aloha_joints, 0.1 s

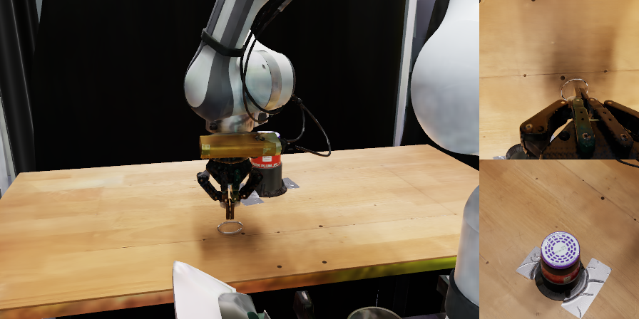R joints 15 22 8 -133 -6 156 28, 472 216 40, -1 1 -100, 1 100 1, 0. Camera -320 298 435, 93 -12 -34, -13 -99 -1
[0.263, 0.389, 0.147, -2.313, -0.106, 2.731, 0.489, 0.00]

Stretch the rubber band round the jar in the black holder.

[0.275, 0.433, 0.128, -2.294, -0.124, 2.756, 0.501, 0.00]
